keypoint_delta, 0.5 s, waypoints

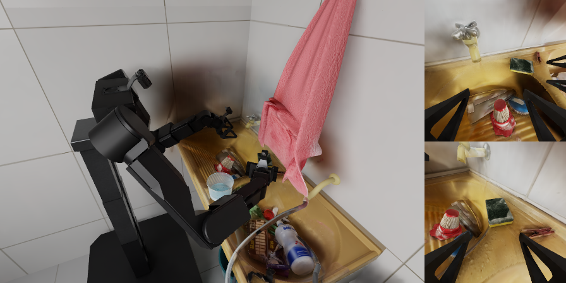R 238 659 743, 27 40 88, 96 0 -29, 91. L 110 574 932, 84 54 9, 12 -2 -99, 95. Camera 702, 0 56 83, 100 0 0

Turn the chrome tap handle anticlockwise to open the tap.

R479499481506500503512499491 L498478509509484493513481503
